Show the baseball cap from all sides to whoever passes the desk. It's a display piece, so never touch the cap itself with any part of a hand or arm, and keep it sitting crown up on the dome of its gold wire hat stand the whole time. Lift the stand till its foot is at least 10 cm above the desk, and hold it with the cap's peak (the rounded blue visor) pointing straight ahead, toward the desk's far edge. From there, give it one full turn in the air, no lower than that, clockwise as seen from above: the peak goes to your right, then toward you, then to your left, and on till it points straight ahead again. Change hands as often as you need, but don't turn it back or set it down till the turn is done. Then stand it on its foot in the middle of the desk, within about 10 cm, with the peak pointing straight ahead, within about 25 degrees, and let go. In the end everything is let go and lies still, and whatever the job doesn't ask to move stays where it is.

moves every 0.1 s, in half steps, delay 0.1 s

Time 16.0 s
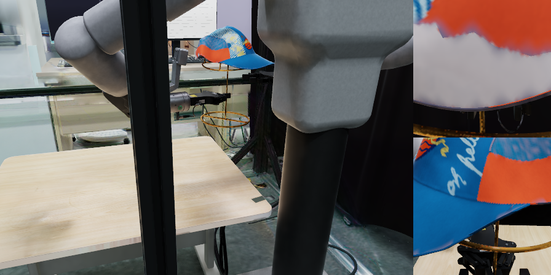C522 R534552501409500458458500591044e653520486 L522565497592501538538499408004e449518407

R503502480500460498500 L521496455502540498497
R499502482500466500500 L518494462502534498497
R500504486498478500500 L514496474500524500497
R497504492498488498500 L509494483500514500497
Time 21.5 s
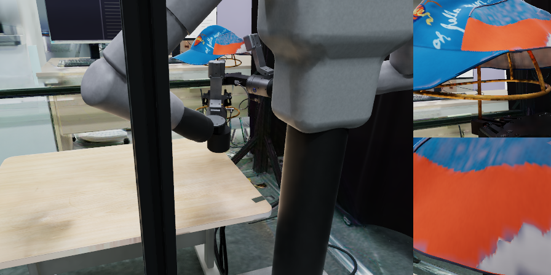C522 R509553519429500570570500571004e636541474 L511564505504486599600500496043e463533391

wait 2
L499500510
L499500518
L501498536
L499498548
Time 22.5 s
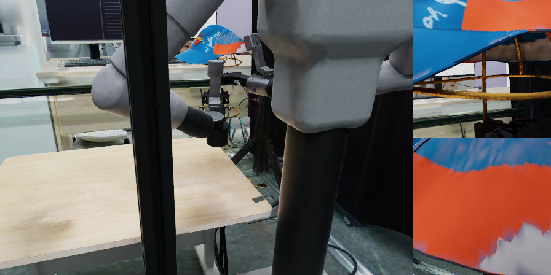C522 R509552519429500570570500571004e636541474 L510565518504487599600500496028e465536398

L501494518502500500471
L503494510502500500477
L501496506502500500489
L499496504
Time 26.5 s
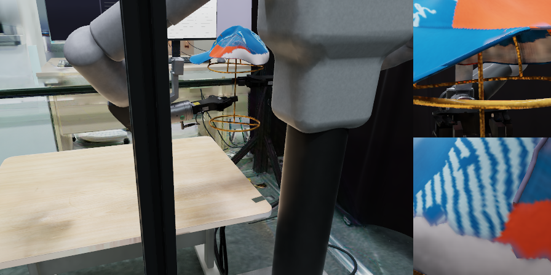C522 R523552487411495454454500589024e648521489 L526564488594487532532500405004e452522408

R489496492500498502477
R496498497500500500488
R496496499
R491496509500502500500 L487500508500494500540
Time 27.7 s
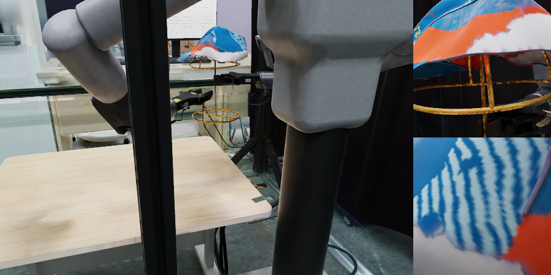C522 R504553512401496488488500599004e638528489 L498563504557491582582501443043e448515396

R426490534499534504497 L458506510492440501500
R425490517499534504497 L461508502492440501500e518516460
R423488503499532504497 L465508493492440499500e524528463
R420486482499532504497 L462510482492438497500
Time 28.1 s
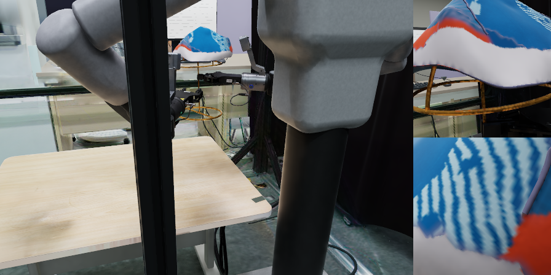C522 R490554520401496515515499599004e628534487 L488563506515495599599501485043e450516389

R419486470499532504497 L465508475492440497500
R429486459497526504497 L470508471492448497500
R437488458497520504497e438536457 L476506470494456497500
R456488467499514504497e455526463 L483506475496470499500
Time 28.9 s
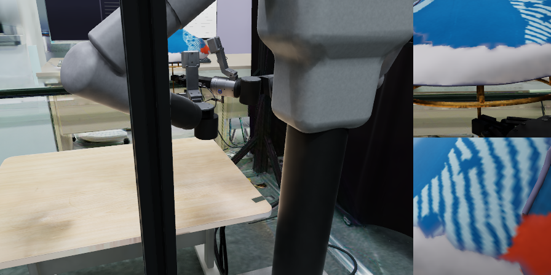C522 R473553512408496539539500592004e613542478 L479564500468499595595499532043e458525385

R498490498 L499506496
R498490498 L499506496
R496490497 L499506496
R498492500 L501504496
R498492500
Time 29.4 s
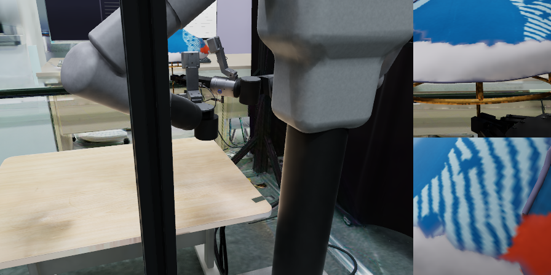C522 R473553512408496539539500592004e613542478 L479564500468500595595499532043e458526385

R500494500
R500496502
hold
hold
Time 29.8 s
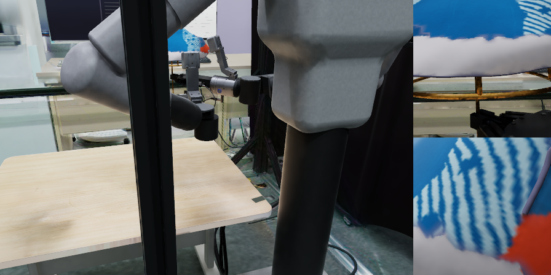C522 R473552512408495539539500592004e613542478 L479564500468500595595499532043e458526385

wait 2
L495500509
L491500517
L485496536
L481494548
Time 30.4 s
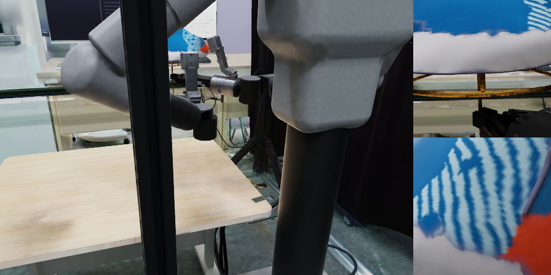C522 R473552512408495539540500592004e613542478 L477565502468501595595500532043e458526386

L478492553502500500488
L480494554502500500488
L483494544502500500482
L489494533502500500488
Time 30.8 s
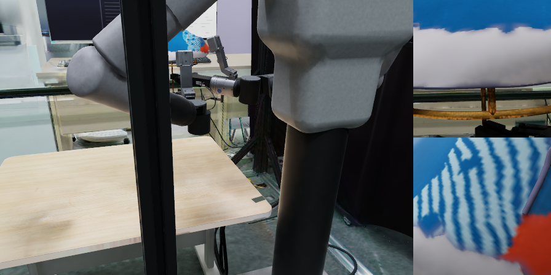C522 R473552512408495539539500592004e612542478 L473565512468501595595500532028e459528390

L495494519502500500471
L498494512502500500477
L501496506500500500489
L497498504
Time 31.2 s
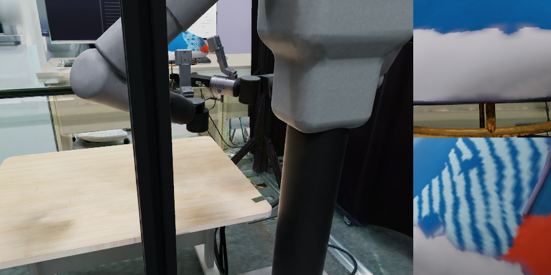C522 R472552512408495539539500592004e613542478 L473565514468500595595500532003e459529391

R510500497502500500540 L492498499
R519500493502500500540 L487498494
R537508485498500498540 L476496484
R550514477498500498539 L467494477
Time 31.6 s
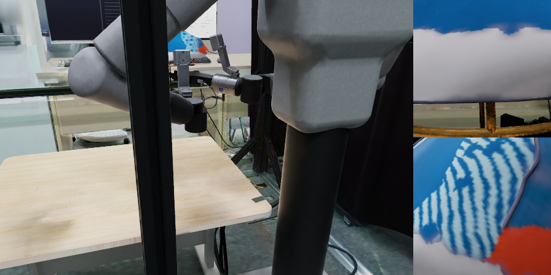C522 R476550511408493539540500592044e617542478 L470565512467501594594500533003e457526390

R561516472498500498527 L454498467
R565516469499500496514 L446504458
R565514469 L431524447e487464468
R563514469 L424540442e492472471
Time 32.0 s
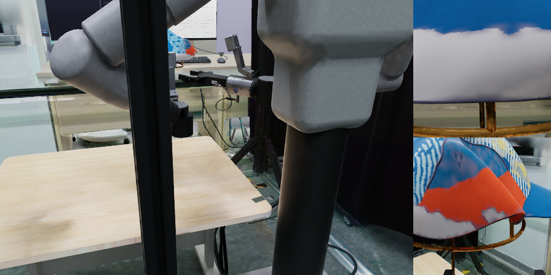C522 R488550506408493540540500592070e627542476 L459567504468500595595500532003e454521386

R552514473 L416564437
R544514478 L418578437
R526512486 L426596441
R513512492 L435604448
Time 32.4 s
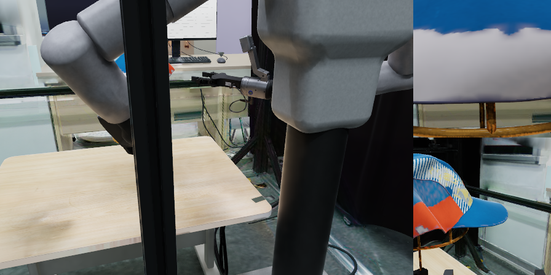C522 R496551502408494540540500592070e635541475 L443582491468500595595500532003e456521384

R505510495 L447602460
R503510496 L454592471e558572517
R503510496 L472574484e562568517
R503510496 L476562484
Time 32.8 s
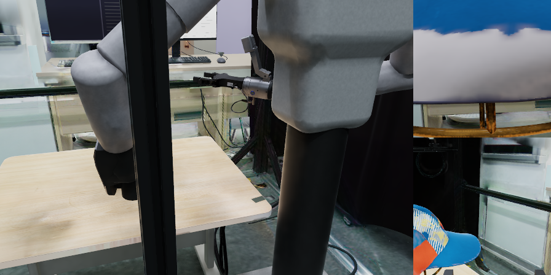C522 R496551502408494540540500592070e636541474 L434602484468501595595500532003e464532387

R503508496 L487540494
R502506498 L495520505
L499510506e531524509
L501512504e534524505
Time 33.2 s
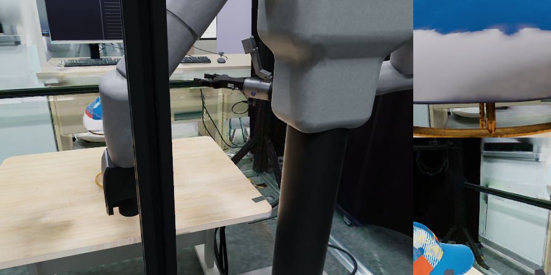C522 R497552502408495540540500592070e637541474 L433609484469501595595501531003e471539391

L496512499
L496512499
L497510504
L500510502
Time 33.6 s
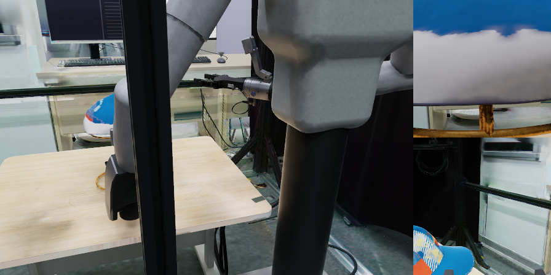C522 R497552501408495540540500592070e637541474 L432611483467500594594500533003e475542392

L504508503e518510503
L504508501e516508498
L503508496
L505508497
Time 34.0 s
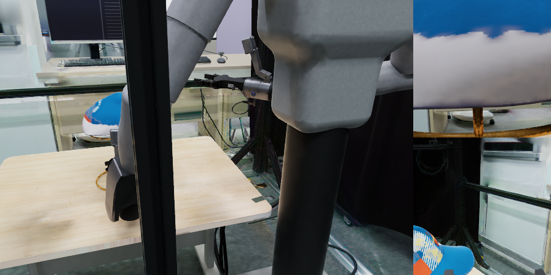C522 R497552501408495540540500592070e637541474 L432611484467499594594500533003e477543393

L505506497
L505506497
L505506497
L505506497
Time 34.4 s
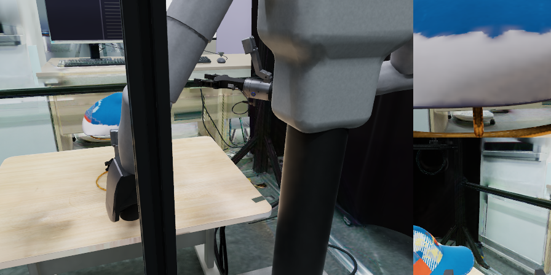C522 R497552501408495540540500592070e637541474 L432611484467499594594500533003e477543393

L502506498
L502506498
L502506498
L502506498
L502506498
L505506497498502500521
L505506495498502500521
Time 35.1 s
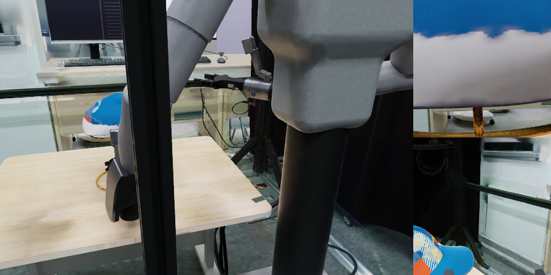C522 R497552501408495540540500592070e637541474 L432612484468500595595500532007e477543393

L506500487500500500540
L507494483502500500529
L511490465502500500538e514498462
L513486451502500500524e518494448
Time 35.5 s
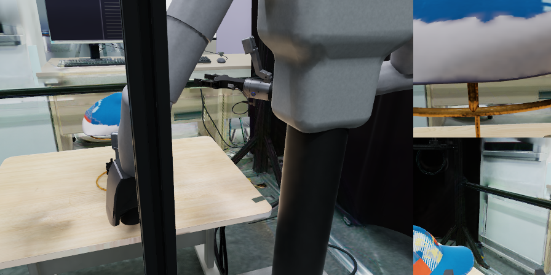C522 R497552501408495540540500592070e637541474 L435612479469501595595501531056e478543389

L514484435504496499514
L520482432
L517482436
L517482442
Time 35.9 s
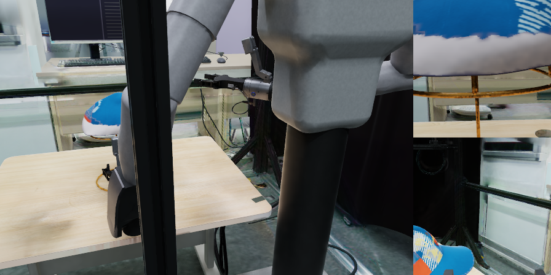C522 R497552501408495540540500592070e637541474 L439611466468501595595499532069e481541378

L510484459e526492459
L506486475
L499488490
L498490500
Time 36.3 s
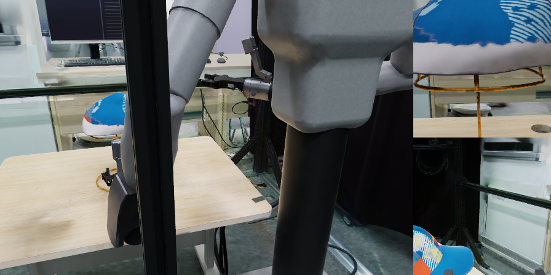C522 R497552501408495540540500592070e637541474 L441610459468501595595499532069e484539372

L495490505
L495490505
L495490505
L495490505
L497492504
L497496504
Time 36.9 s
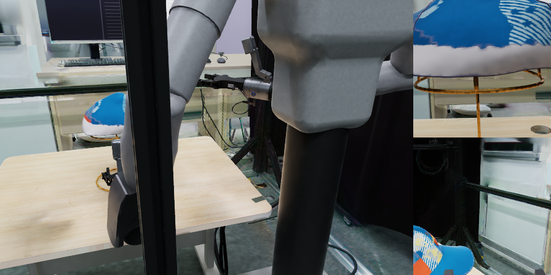C522 R497552501408495540540500592070e637541474 L441609460468500595595499532069e484539372

hold
hold
hold
hold
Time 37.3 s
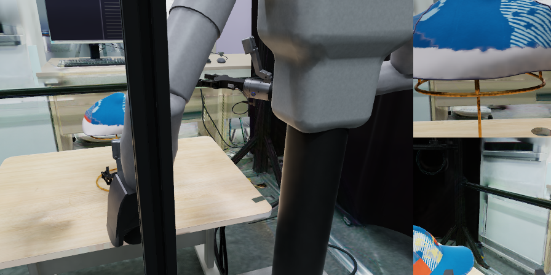C522 R497552501408495540540500592070e637541474 L440609460468500595595500532069e484539372

hold
hold
hold
hold
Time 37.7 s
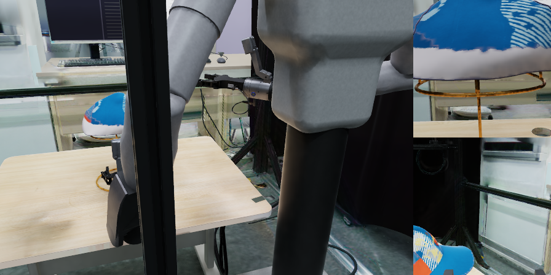C522 R497552501408495540540500592070e637541474 L440608460468500595595500532069e484539372

hold
hold
hold
hold
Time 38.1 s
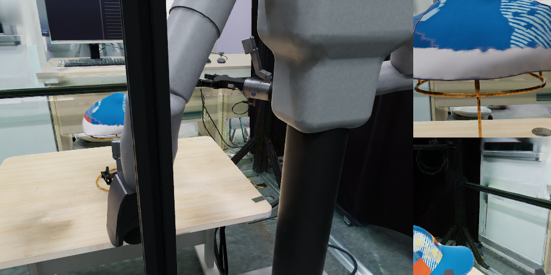C522 R497552501408495540540500592070e637541474 L440608460468500595595500532069e484539372

hold
hold
hold
hold
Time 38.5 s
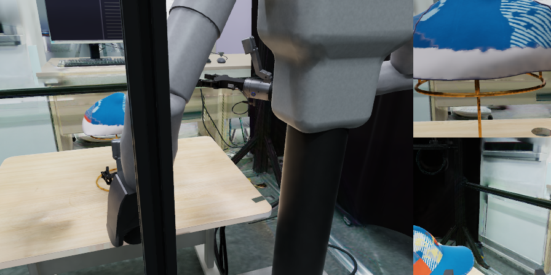C522 R497552501408495540540500592070e637541474 L440609460468500595595500532069e484539372

done
